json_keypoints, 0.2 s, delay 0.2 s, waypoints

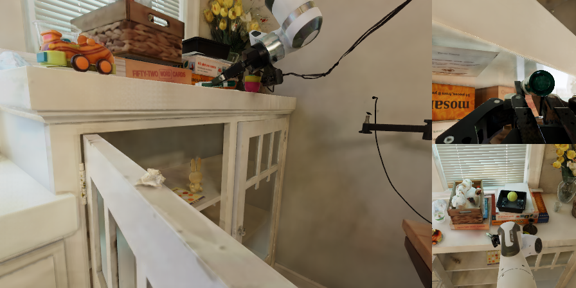R 690 -164 22, 71 44 -54, -52 85 1, 17. Camera 383 491 -33, 40 -89 -19, -91 -42 5
{"arm": {"points": [604.7, -216.7, 87.0, 700.1, -179.6, 21.6, 680.9, -148.0, 22.0]}}

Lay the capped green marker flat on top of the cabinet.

{"arm": {"points": [617.8, -217.9, 89.5, 709.3, -172.8, 25.6, 698.7, -155.8, 25.6]}}
